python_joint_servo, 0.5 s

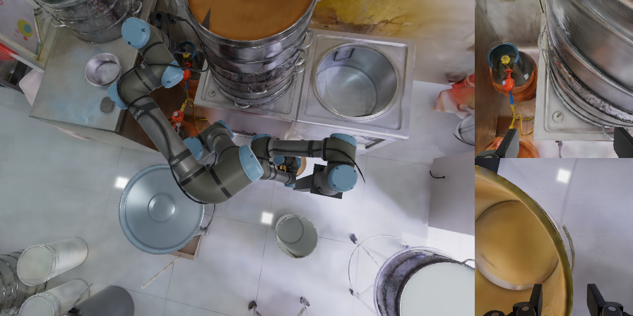R joints 2 -207 -99 34 88 256, 130 -107 -515, 1 -3 -100, -28 96 -4, 46. L joints -44 -54 -110 -86 72 41, 369 420 517, 47 1 -88, 3 -100 1, 87. Camera -133 1 1296, 14 12 -98, 20 -97 -9
right.servo_j([0.039, -3.612, -1.730, 0.589, 1.535, 4.468])
right.gripper.move(0.046)
left.servo_j([-0.767, -0.938, -1.921, -1.501, 1.256, 0.714])
left.gripper.move(0.087)

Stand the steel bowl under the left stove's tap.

right.servo_j([-0.053, -3.347, -2.076, 0.653, 1.564, 4.418])
right.gripper.move(0.045)
left.servo_j([-0.637, -1.011, -1.997, -1.375, 1.295, 0.914])
left.gripper.move(0.080)
